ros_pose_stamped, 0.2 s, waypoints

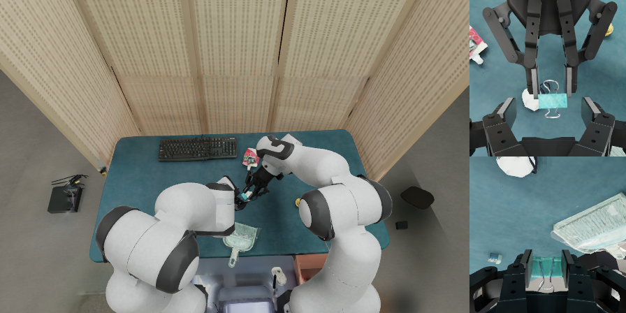R 437 -2 133, -43 54 -72, -80 -60 2, 28. L 416 34 150, 41 -57 -71, -81 -59 0, 65. Camera -89 45 1193, 57 2 -82, 5 -100 1
right_pose: {position: {x: 0.4370, y: -0.0016, z: 0.1332}, orientation: {x: -0.829, y: 0.416, z: 0.339, w: 0.157}}
right_gripper: {position: 0.0284}
left_pose: {position: {x: 0.4155, y: 0.0344, z: 0.1497}, orientation: {x: 0.824, y: -0.421, z: 0.338, w: 0.171}}
left_gripper: {position: 0.0650}

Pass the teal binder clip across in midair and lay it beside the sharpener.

right_pose: {position: {x: 0.4356, y: 0.0038, z: 0.1358}, orientation: {x: -0.824, y: 0.419, z: 0.340, w: 0.172}}
right_gripper: {position: 0.0004}
left_pose: {position: {x: 0.4155, y: 0.0343, z: 0.1497}, orientation: {x: 0.824, y: -0.421, z: 0.338, w: 0.171}}
left_gripper: {position: 0.0652}
